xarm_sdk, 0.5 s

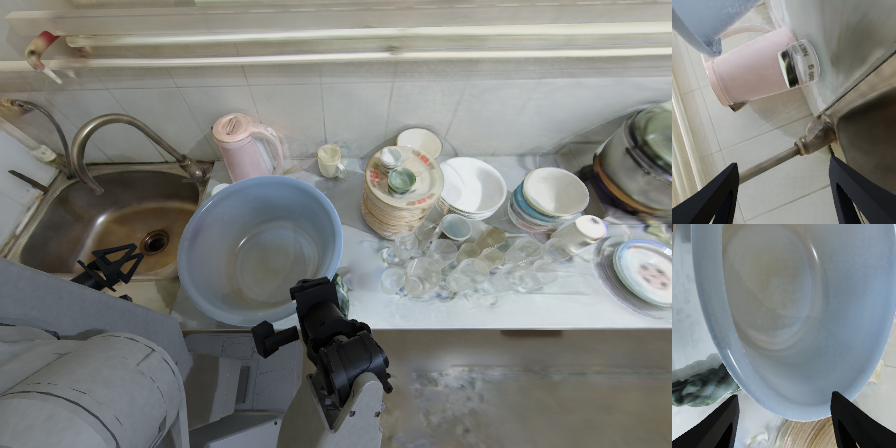R 167 -368 228, 57 38 -73, 73 17 66, 55. L 302 90 119, 80 -56 -20, 1 35 -94, 55. Camera 39 -435 733, 49 2 -87, 1 -100 -2
right.set_servo_cartesian([166.5, -368.2, 228.2, 138.0, -10.4, 112.5])
right.set_gripper_position(524)
left.set_servo_cartesian([301.9, 90.4, 119.5, -102.2, 16.7, -128.4])
left.set_gripper_position(521)

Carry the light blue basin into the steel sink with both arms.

right.set_servo_cartesian([155.1, -361.1, 207.8, 140.2, -6.2, 117.7])
right.set_gripper_position(531)
left.set_servo_cartesian([310.6, 26.8, 146.3, -106.1, 18.5, -138.1])
left.set_gripper_position(530)
